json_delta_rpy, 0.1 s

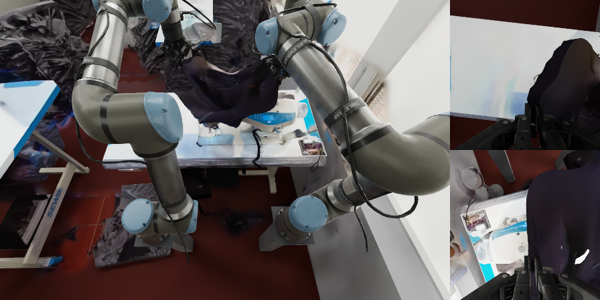R 476 -230 389, 0 0 -100, 23 97 1, 9. L 615 182 385, 0 0 -100, 11 -99 0, 10. Camera -172 -19 928, 52 1 -85, -1 -100 -2

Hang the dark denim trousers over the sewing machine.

{"right": {"position": {"x": -0.9, "y": -6.0, "z": -2.1}, "grip": 0.00}, "left": {"position": {"x": -0.8, "y": -5.3, "z": -1.8}, "grip": 0.01}}
